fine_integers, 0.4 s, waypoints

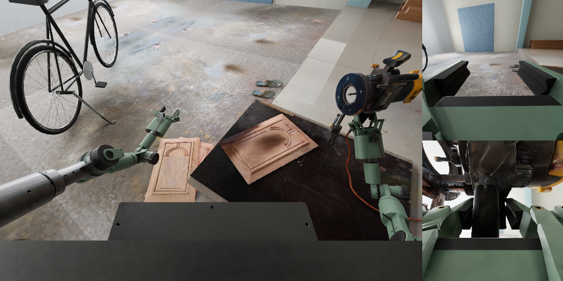R 667 -628 351, 81 9 58, 4 -100 9, 43. L 890 230 165, 94 -34 0, -34 -94 0, 75. Base. Camera 106 1 868, 62 0 -79, 0 -100 0
66674,-62777,35125,14208,1560,27904,4284,89016,22961,16516,20382,-3512,20303,7540,0,0,0

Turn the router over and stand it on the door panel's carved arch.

65686,-64017,36232,14242,1559,27894,0,89019,22954,16522,20378,-3511,20301,7540,0,0,1
